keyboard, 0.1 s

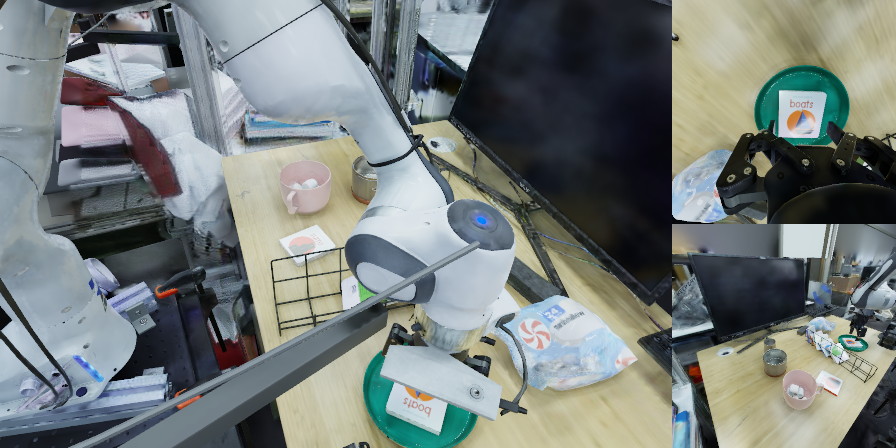R 143 615 325, -1 100 3, -91 -2 41, 88. Camera 667, 0 66 75, 100 0 0

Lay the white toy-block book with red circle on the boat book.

-
